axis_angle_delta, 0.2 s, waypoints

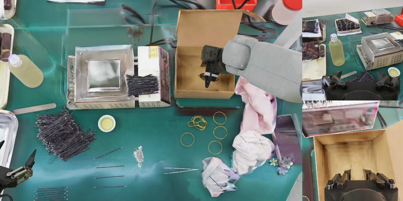R 555 -200 42, 18 20 -96, 97 -17 14, 32. L 300 322 215, 78 -24 -57, -29 -96 -1, 89. Camera 171 -24 1212, 24 -1 -97, -3 -100 0

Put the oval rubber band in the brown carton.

right position: 0.2 0.3 -0.7; rotation: 0.92 0.20 0.33 0.3; gripper: 2.2
